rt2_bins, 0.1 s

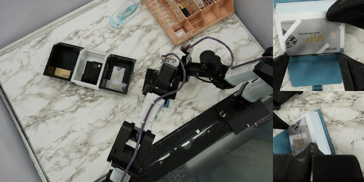R 264 -116 38, 67 64 -38, 43 -75 -50, 0. L 238 -46 26, 34 -39 -86, -73 -69 2, 87. Camera 49 195 1062, 22 -14 -97, -53 -85 0

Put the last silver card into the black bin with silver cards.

0 128 128 128 128 128 128 255 128 128 128 128 128 128 1
